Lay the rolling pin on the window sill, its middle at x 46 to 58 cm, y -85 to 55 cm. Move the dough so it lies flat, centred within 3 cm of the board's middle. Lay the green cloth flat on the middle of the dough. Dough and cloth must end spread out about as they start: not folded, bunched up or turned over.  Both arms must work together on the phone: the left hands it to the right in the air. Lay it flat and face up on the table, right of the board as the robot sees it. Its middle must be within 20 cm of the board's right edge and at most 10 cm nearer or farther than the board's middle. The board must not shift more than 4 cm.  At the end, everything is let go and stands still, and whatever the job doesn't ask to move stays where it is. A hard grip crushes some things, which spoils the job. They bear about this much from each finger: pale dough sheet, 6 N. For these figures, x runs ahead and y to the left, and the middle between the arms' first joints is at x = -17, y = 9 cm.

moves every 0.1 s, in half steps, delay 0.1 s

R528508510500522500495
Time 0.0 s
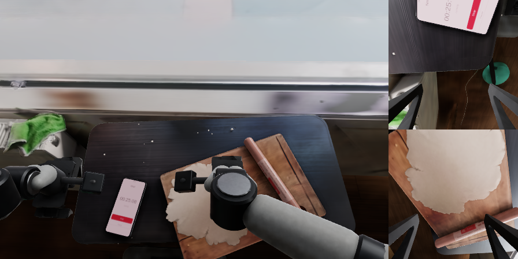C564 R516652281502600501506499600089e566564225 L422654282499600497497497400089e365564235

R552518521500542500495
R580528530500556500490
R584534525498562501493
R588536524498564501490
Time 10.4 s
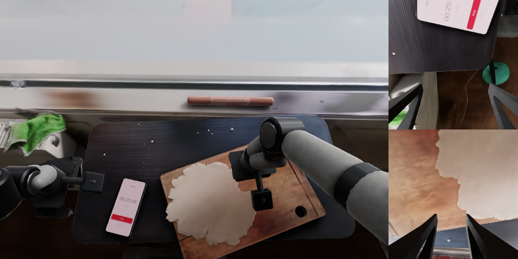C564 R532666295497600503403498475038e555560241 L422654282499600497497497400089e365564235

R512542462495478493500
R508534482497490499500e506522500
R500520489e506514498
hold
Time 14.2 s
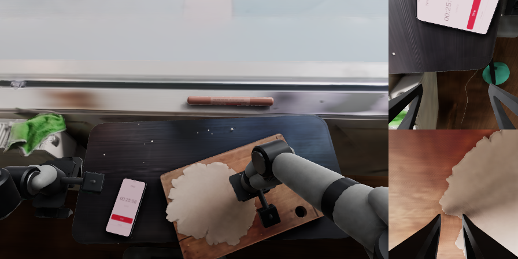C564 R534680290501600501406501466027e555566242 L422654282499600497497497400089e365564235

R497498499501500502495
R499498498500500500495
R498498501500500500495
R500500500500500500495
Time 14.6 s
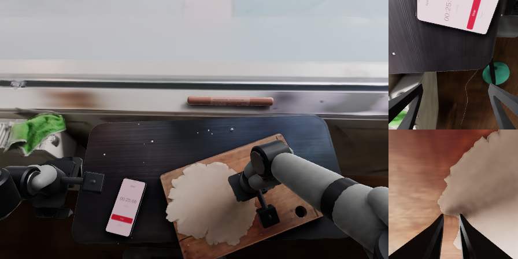C564 R533679289500600501406501465019e555566242 L422654282499600497497497400089e365564235

R500500500500500500495
R503500501500500500495
hold
hold
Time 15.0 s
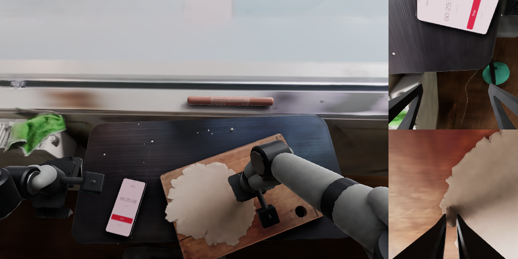C564 R533679289500600501406501465013e555566242 L422654282499600497497497400089e366564235

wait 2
R515500505 L512510497503526501500
R532500510 L524518494505550502500
R548500512 L529522486503560503500e515478509
R553500513 L528518495506560504500e518476512
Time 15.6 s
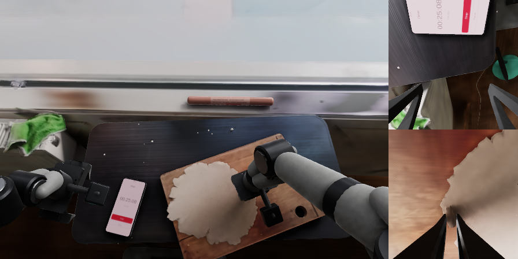C564 R537679291499600501407499464013e555566242 L426657280498600499469498405089e366563235

R550502511 L530514505510560504500
R554502510 L533514506510562502500
R552502511 L529522492506562504500
R552502511 L527524491504560505500
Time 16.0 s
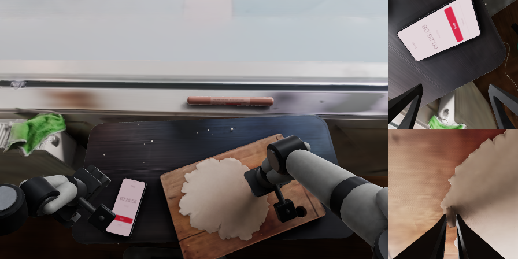C564 R545679293499600500407499464013e555567242 L432661279497600507431503427089e369561238

R552502511 L530520494506560504500
R548502512 L530520494506560504500
R530502509 L531522491506562504500
R513502505 L532522493505562502500
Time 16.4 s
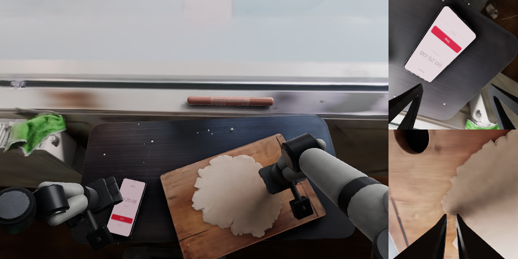C564 R554679294500600500406500465013e555568242 L437666278498599511407502463089e372563242

R500502504 L534522492505560502500
L532522493507560501500
R500500504 L533522491505562502500e531500533
L533522491506562504500e534500536
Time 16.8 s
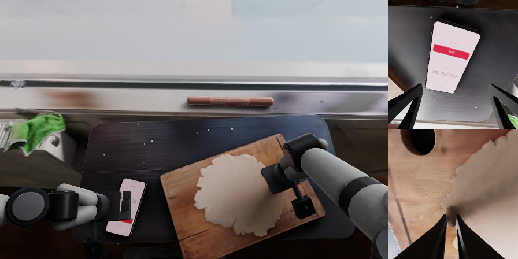C564 R554679294500600500406500465013e555568242 L443671276502599515400501506089e376564247

L523508499505538502500
L511500500502512499500
hold
hold
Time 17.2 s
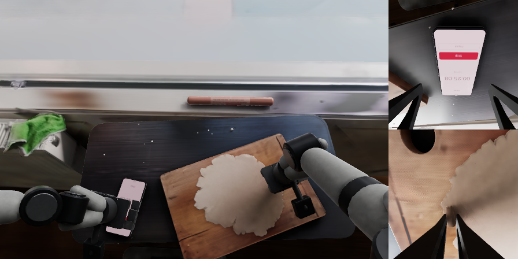C564 R554679294500600500406500465013e555568242 L446672276504598517402500522089e379564250

hold
R500500500500500500520 L497526497
R500500500500500500520 L493548499
R502500499500500500512 L498560494
L503556492
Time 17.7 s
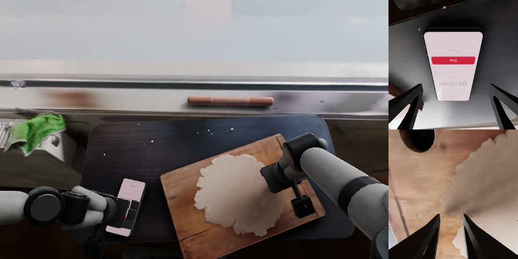C564 R554679295500600501406500465032e555568242 L444679277503598517403499523089e380568252

R503478497499502498509 L505542496
R503454497499502498509 L505530496
R500438500500500500514 L505516496
R504438498500500500510 L506506498
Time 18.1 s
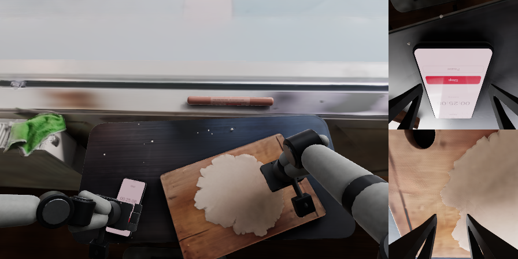C564 R554673296501600502406501465044e556565241 L444685276503598517403499523089e381572253

R502466490496502502505 L504502498
R498488490 L504502498
R498500490 L504502500
R498500490 L504502500
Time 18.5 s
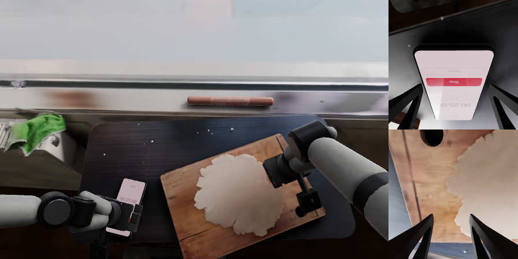C564 R554668296500600502406501465048e556561239 L445685276504598517403500523089e381573253

R498500490
R498500490
R500500494
R500500496
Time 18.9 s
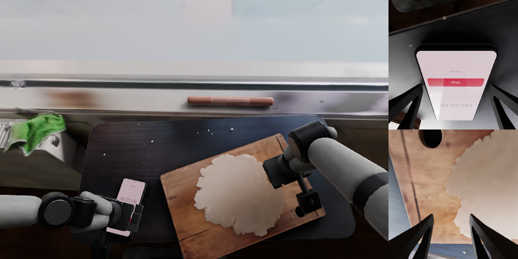C564 R554668296500600501406500466048e556561239 L445685276504598517403500523089e381573253

hold
hold
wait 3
L500500500500500500460
L500500500500500500460
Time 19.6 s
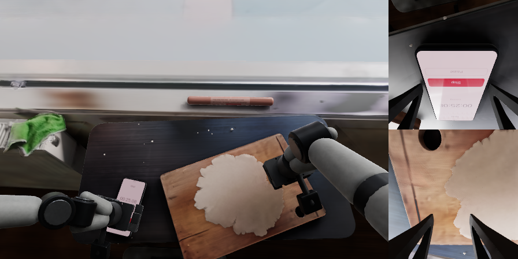C564 R554668295500600501406500466048e556561239 L445685276504598517403500523075e381573253

L500500500500500500460
L500500500500500500460
L500500500500500500460
hold
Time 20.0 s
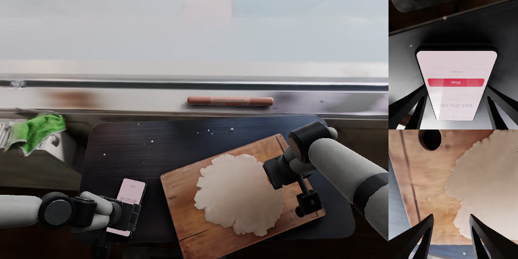C564 R554668295500600501406500466048e556561240 L445685276504598517403500523075e381572253

R477492501493516503505 L500470500
R452484505483532507505 L500442500
R434474519479542507509 L511424511500512500490
R422474520478546509506 L519422520501524502490
R422476515475546508509 L547432535503538501490
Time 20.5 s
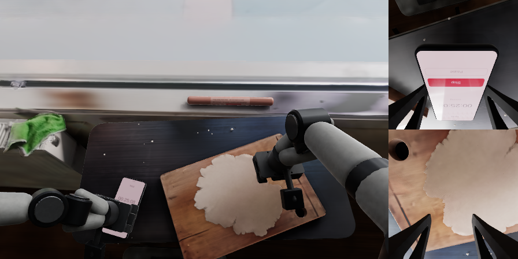C564 R542664294490598485401490497058e552562244 L446675276505599515405500530075e382566253

R428472519475548508507 L566442539502550499490
R425468523475548508510 L578454537501558497490
R424472516475546508506 L573460539504558498490
R425472518475546508509 L574462536503558501490
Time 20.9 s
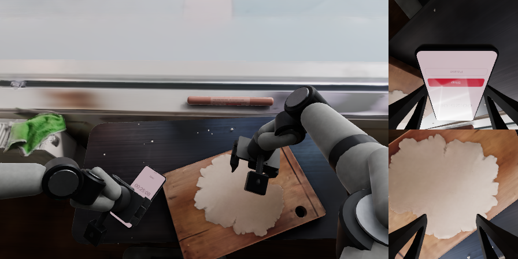C564 R526659295474592471408485535069e546562251 L460666282511599512423501564075e390562259

R427470522474548506507 L575460534502558499490
R430470520474550506510 L570462532502550499490
R429472517474550506506 L559468527502544499490
R424472510473548509509 L533480517502526499490
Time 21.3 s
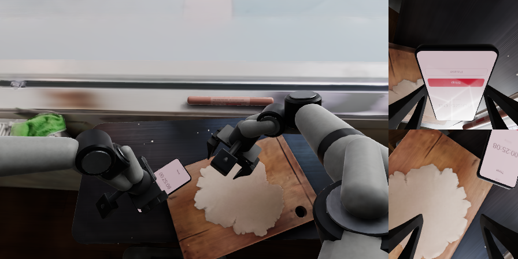C564 R510653299456583467428489569080e542560252 L473660288516599507451501587075e400562265

R428472509473548509506 L514488507502508499490
R445476508476540506507 L499494503
R457480505482532503505 L499494503
R479490502489516500500 L497494503
